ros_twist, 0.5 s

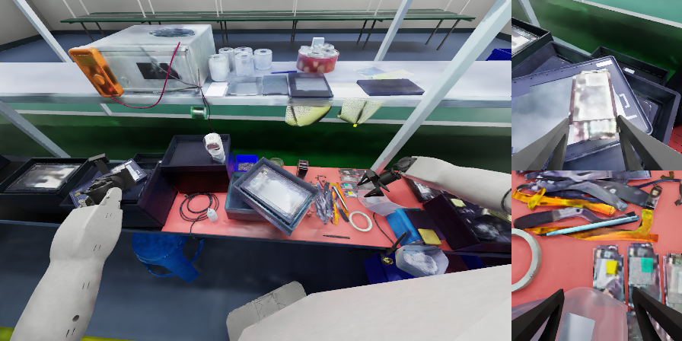R 394 -634 62, 15 55 -82, 94 -35 -7, 71. L 715 407 283, 82 22 -53, 22 -97 -7, 51. Base. Head -18 50. Camera 170 39 788, 59 -21 -78, -36 -93 -1

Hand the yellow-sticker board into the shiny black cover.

right_twist: {linear: {x: 0.005, y: 0.005, z: -0.031}, angular: {x: 0.00, y: -0.01, z: 0.00}}
right_gripper: {position: 0.072}
left_twist: {linear: {x: 0.023, y: 0.027, z: -0.005}, angular: {x: -0.01, y: -0.01, z: 0.13}}
left_gripper: {position: 0.038}
cmd_vel: {linear: {x: 0.000, y: 0.000}, angular: {z: 0.000}}
head: {pan: 0.00, tilt: 0.00}
